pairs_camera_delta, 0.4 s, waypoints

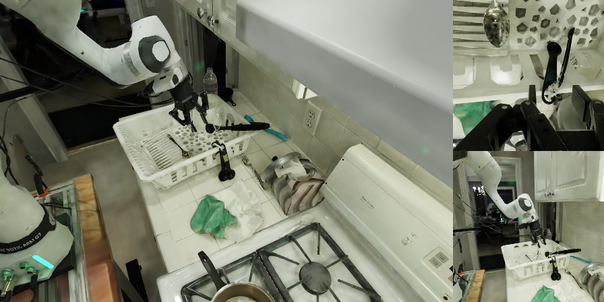R -91 -87 854, 37 76 54, 76 -58 29, 40. Camera 712, 0 -72 -69

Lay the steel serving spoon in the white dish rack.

position x=+27 y=+24 z=-13 rotation rx=-4.0 ry=+6.0 rz=-4.7 grip=+1
